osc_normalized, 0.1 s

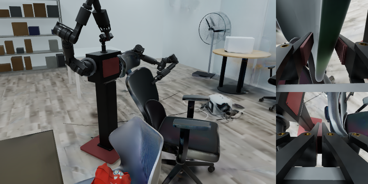R 259 -284 1238, -9 49 -86, 98 17 0, 0. L 393 134 803, -26 -87 -42, -85 41 -34, 37. Camera 1330 -1475 1393, -53 78 -34, 83 56 0

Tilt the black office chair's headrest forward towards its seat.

[0.000, 0.000, 0.000, 0.000, 0.000, 0.000, 1.00, 0.004, -0.002, 0.000, 0.000, -0.003, 0.003, 0.33]
